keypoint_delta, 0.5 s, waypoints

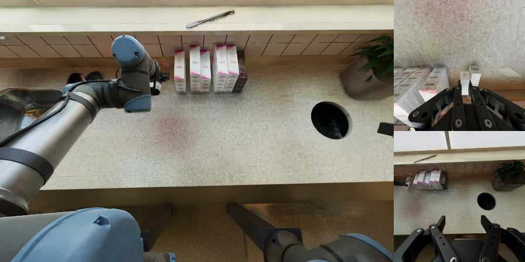R 408 289 95, -2 86 52, 100 2 1, 88. L -170 614 417, 0 94 33, -100 0 1, 19. Camera 728, 1 96 28, 100 -1 0

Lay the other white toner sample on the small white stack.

L454513544508500504499500500
